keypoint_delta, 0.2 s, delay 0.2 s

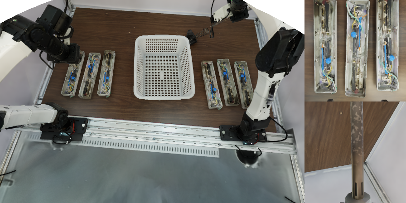R 389 571 684, 36 80 47, -24 -41 88, 23. L -305 569 429, 1 93 36, 100 1 -4, 44. Camera 776, 1 92 40, 100 -1 0

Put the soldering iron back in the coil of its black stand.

R503510499497489519508508479 L500500500495500500504500500
